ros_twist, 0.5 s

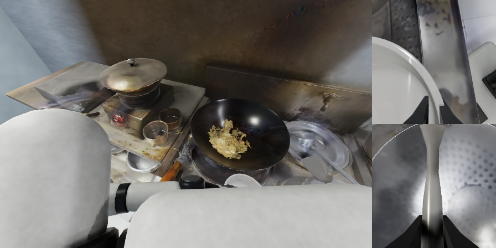R 146 -469 179, 49 16 -86, 20 -98 -6, 16. L 156 -119 130, -27 -57 -78, -83 55 -11, 7. Base. Camera 65 55 678, 68 0 -73, -3 -100 -3

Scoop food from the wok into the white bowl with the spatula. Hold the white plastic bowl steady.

right_twist: {linear: {x: 0.083, y: 0.032, z: 0.033}, angular: {x: 0.18, y: -0.02, z: 0.11}}
right_gripper: {position: 0.000}
left_twist: {linear: {x: 0.015, y: 0.101, z: 0.010}, angular: {x: -0.03, y: 0.03, z: -0.14}}
left_gripper: {position: 0.000}
cmd_vel: {linear: {x: 0.000, y: 0.000}, angular: {z: 0.002}}
